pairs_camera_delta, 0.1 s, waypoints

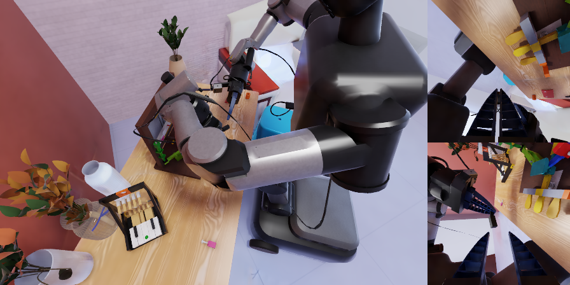R 70 -119 781, -26 94 -24, -2 24 97, 38. L 24 -43 737, 49 38 79, -61 -50 62, 5. Camera 796, -1 -56 -83

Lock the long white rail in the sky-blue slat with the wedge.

R: position x=+0 y=+4 z=+3 rotation rx=-4.8 ry=+1.8 rz=+0.5 grip=+1 | L: position x=+0 y=+0 z=-1 rotation rx=+0.0 ry=-0.1 rz=+0.1 grip=-5
